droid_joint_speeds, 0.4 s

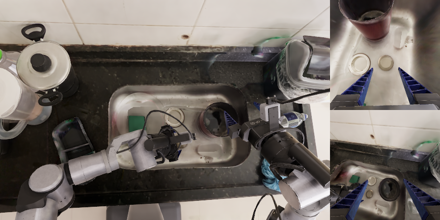R joints -17 -47 -28 -132 -61 92 -81, 431 -316 343, 76 23 -61, 27 -96 -2, 103. L joints -61 20 -68 -81 57 47 97, 348 -158 64, 12 -60 -79, -98 -20 0, 76. Camera 306 2 1004, 18 -11 -98, -4 -99 11

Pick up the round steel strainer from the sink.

[0.00, 0.00, 0.00, 0.00, 0.00, 0.00, 0.00, 0.00, 0.01, -0.05, -0.01, 0.10, 0.02, -0.05, 0.06, 0.27]
